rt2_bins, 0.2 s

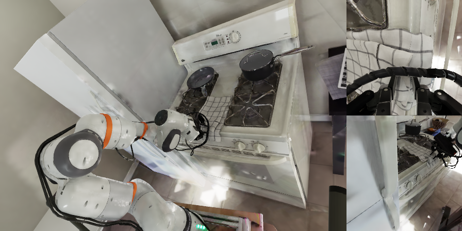R 454 -62 25, 44 -8 -89, -88 17 -45, 32. Camera -97 -489 735, 58 57 -59, 26 -81 -53

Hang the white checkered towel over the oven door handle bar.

0 128 128 129 128 128 129 255
